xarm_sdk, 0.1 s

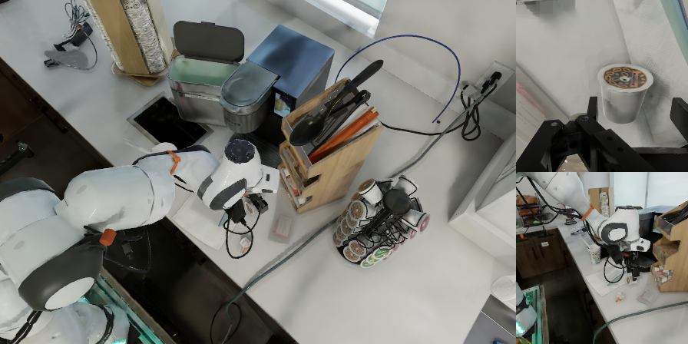R 568 -95 44, 9 -3 -100, 23 97 -1, 70. Camera 263 -377 1056, 35 30 -89, 65 -76 0
arm.set_servo_cartesian([568.3, -94.8, 43.8, -179.5, 5.6, 167.0])
arm.set_gripper_position(668)

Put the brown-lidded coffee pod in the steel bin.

arm.set_servo_cartesian([573.2, -98.3, 32.9, -180.0, 5.6, 166.9])
arm.set_gripper_position(671)
